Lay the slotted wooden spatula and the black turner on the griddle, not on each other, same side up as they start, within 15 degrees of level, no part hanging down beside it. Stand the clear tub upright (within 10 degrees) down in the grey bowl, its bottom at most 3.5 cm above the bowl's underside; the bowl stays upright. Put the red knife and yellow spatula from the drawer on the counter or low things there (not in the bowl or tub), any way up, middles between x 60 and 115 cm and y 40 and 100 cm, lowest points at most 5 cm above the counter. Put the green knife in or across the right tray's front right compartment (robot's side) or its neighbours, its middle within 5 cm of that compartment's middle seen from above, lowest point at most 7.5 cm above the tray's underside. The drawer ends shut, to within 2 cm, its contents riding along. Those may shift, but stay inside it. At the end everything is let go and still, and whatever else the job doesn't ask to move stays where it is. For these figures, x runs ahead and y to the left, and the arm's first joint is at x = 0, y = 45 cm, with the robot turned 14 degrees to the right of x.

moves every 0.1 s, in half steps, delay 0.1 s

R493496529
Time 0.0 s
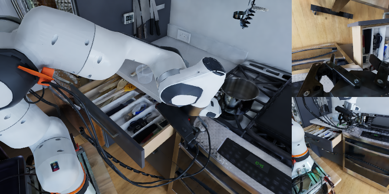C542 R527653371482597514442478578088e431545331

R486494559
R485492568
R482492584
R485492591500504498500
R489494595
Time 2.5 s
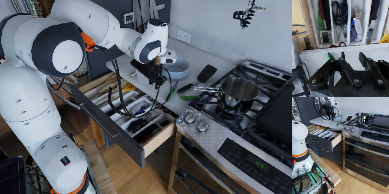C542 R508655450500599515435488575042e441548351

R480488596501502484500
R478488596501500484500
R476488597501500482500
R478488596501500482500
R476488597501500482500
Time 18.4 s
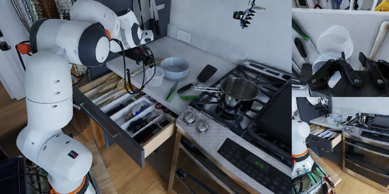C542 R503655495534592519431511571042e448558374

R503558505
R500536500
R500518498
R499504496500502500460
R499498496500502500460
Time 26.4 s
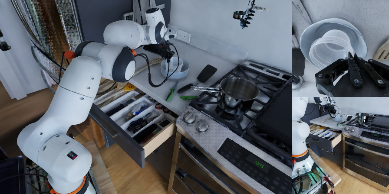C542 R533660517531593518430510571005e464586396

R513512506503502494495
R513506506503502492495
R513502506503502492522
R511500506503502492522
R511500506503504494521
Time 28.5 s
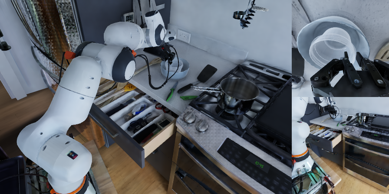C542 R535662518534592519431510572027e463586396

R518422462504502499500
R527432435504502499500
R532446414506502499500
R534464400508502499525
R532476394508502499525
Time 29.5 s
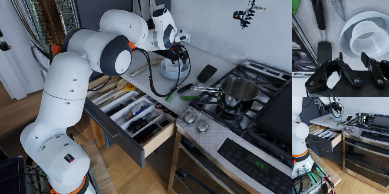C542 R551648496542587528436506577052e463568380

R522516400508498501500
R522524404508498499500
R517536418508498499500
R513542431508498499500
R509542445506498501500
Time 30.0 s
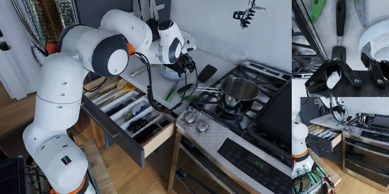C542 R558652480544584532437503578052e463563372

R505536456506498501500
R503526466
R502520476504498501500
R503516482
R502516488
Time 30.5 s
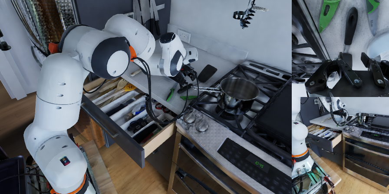C542 R560660473544583534438501578052e464562370

R504514490502498500500
R505516493
R505518493502500498500
R507518495
R504512499
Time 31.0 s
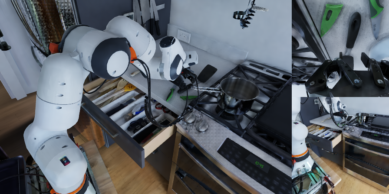C542 R560663471545582535438500578052e464563370

R504506503
R503502505
R503500505
R504500503
R504500503
R504500503
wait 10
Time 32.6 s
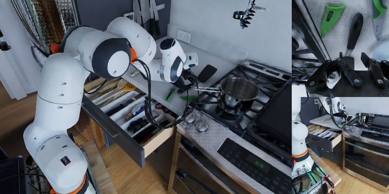C542 R561664471545582535438500578052e464563371

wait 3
R499518504500504500500
R499532508500506500500
R498536510500508500500
R500538510
R503534507
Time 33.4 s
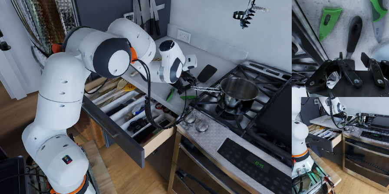C542 R560668472545582534440500580052e464565373

R506528503
R506522501
R506514501
R504512501
R504514501
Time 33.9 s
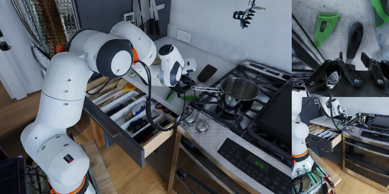C542 R560673472546582534441500580052e465567376

R502516500
R502514500
R502508500
hold
hold
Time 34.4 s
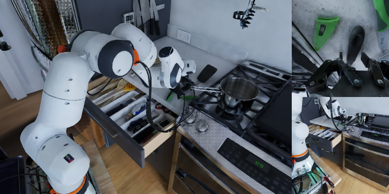C542 R560675473546582533441500580052e466568377

hold
hold
hold
hold
hold
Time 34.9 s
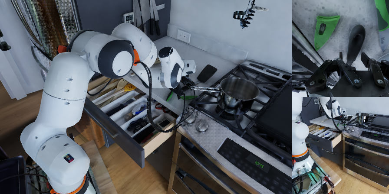C542 R561675473546582534441501580052e466568377

hold
R500502498502500500460
R500502498502500500460
R500502498500500500460
R498502498500500502460
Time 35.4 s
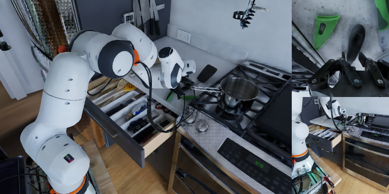C542 R561675473547582534441500580036e466568378

R498500498500500502469
R498500498500500502473
R498500498500500502473
R498500498500500502473
hold
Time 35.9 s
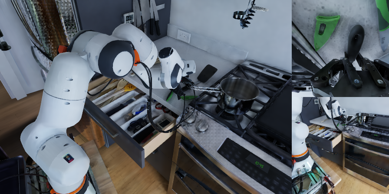C542 R561675473546582534441500580027e466568377

hold
hold
hold
R498476498
R498454498
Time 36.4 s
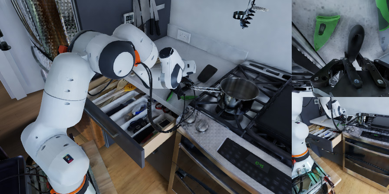C542 R561675473546582534441499581027e466568377

R504416490
R510382485
R523364471
R533362459
R541380448
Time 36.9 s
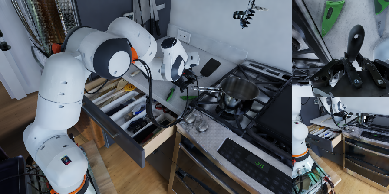C542 R563661471546582534441499581027e464563371

R544400442
R546420443498496500490
R545432447
R547438447
R547440447
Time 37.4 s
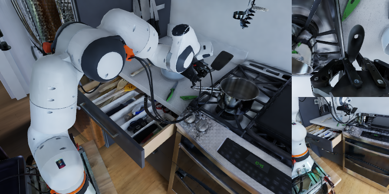C542 R573644459546582534441500580027e462558362

R549442445
R552442444
R552446442
R554448442
R556452442
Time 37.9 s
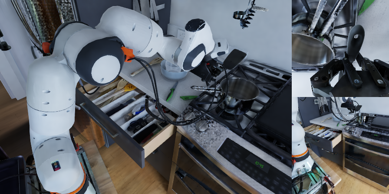C542 R582636449546582534440501580027e463556358

R556456442
R558460441502496500490
R560462441
R563466439
R567470440
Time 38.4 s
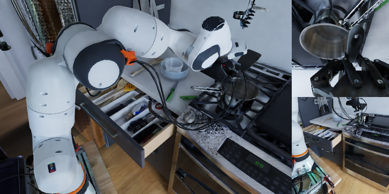C542 R593629434546582534440501580027e465556354

R568476442
R572486445
R576492445
R578496446
R580502446
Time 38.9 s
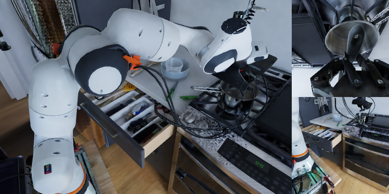C542 R604627420545583534440501580027e468557351

R582506446
R581510450
R581516450
R583522453502496498490
R582524455
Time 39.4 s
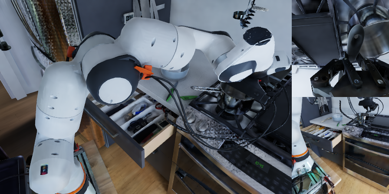C542 R616629407545583533440501580027e476562349

R584530457
R584532457
R583534461
R585538461
R585540461
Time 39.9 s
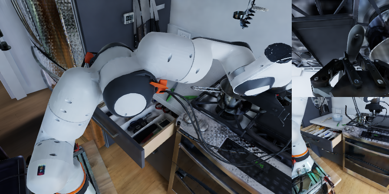C542 R628637396545583533439501579027e485569347

R585540463504496499490
R587542465504496499490
R587542465505496497490
R586542467505496497490
R568528483505496497490
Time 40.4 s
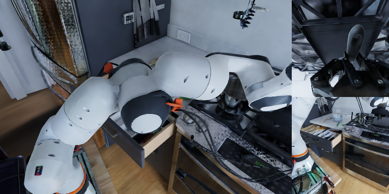C542 R640646386544583534439500579027e495580344

R560526490
R554524495
R549522496
R545522497
R541520499
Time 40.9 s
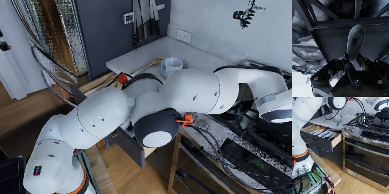C542 R648652381543583535438499579027e502591343

R536516502
R527514506
R521512509
R516514511
R514514512
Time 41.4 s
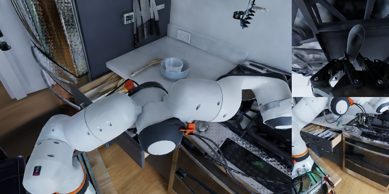C542 R652656379544583535438499579027e505597342

R512512512
R512506512
R510502512
R510502512501498496522
R510502512501498496522
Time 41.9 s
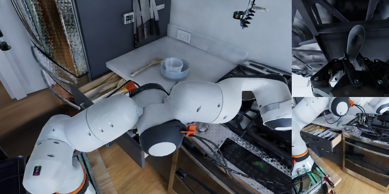C542 R652658379543583536438499578027e505599342

R510502512501498496522
R508504511501500496515
R507504509498500498507
R505502507
R503500505
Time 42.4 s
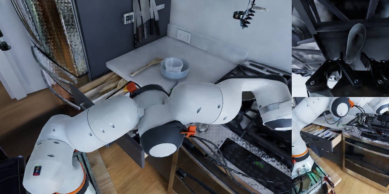C542 R653658380544582537437499578049e506600343

hold
R503500494
R501500494
R501500496
hold
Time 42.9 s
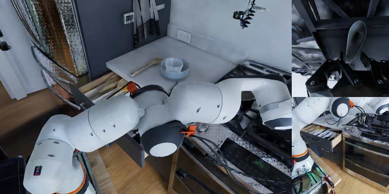C542 R653658381545582536437500578049e506601343

hold
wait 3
R498478500
R496454499
R478438513
R453430525
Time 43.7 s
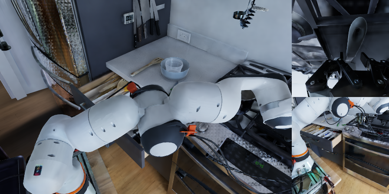C542 R654656381546582536438501578049e506601343

R431432537
R414438541499498506500
R404448541499500506500
R396456540499500508500
R392462539497500508500
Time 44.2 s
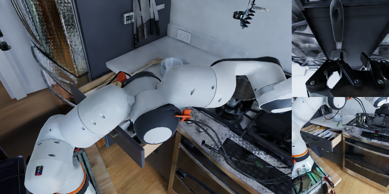C542 R649643388547580537437501578049e501590345

R388466541497500508500
R388468541497500506500
R388472541497500506500
R388476541
R388478541
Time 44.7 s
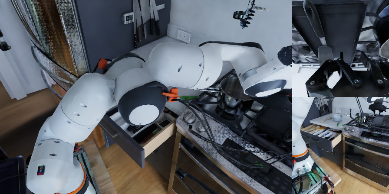C542 R635635400545581537436500577049e490575348

R388482542
R388484542
R387488544495500503500
R387490544493500503500
R390492541493500503500
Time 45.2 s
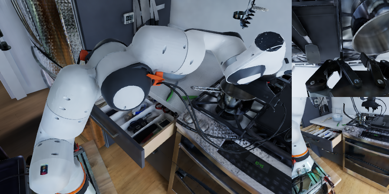C542 R621630412544581539436498577049e481566351

R392496541493500503500
R394500541493500503500
R396502540492500501500
R396506542492500501500
R396508542492498501500
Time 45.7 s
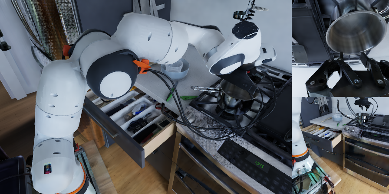C542 R607627425543581539436498577049e472560353

R398510540492498501500
R398512540494498501500
R398514540494500501500
R400516540494500501500
R400518540492498499500
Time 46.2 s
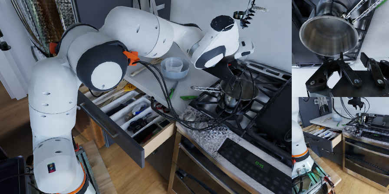C542 R594628437542582539435498576049e466557355

R402520543492498499500
R404522539494498499500
R404524539494498499500
R404526539494498499500
R406526539494498499500
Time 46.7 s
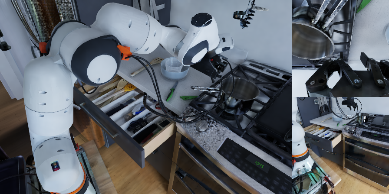C542 R580630449542582538434498576049e461555357

R406526539494498501500
R406526539494498499500
R409526538494498499500
R409528538494498499500
R409530538494496499500
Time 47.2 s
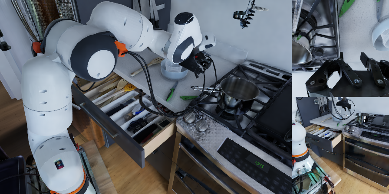C542 R567634462541583538434498575049e458555359

R411530536494496499500
R413532538494496499500
R415534539
R417536539
R418538541
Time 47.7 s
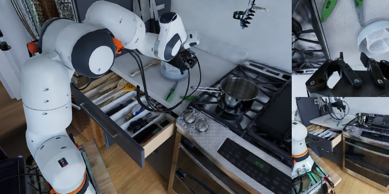C542 R553638473540584538433498574049e455555362

R418542543
R422542542496496499500
R422542544496496499500
R422540544496494499500
R424538544496496497500
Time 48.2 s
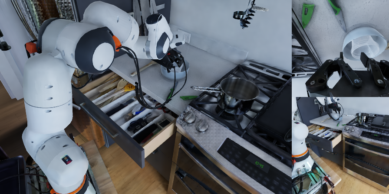C542 R539644484539584537432498574049e454556366

R426536547496496497500
R425536549
R429534551496496497500
R429536551496496497500
R429536553496494499500
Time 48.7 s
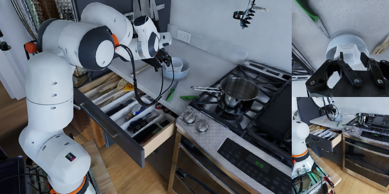C542 R525650494538584538431499573049e452558371

R431536550496496499500
R431534550494496499500
R429534549494496497500
R429534547494496497500
R429534547494496497500
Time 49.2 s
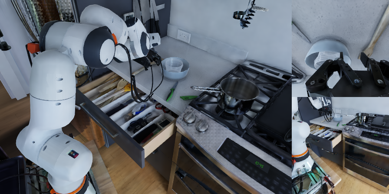C542 R512655506536585539429497571049e451561378

R432534544492498497500
R439530539492498497500
R453524529492498497500
R462520522494498497500
R471518516494498497500
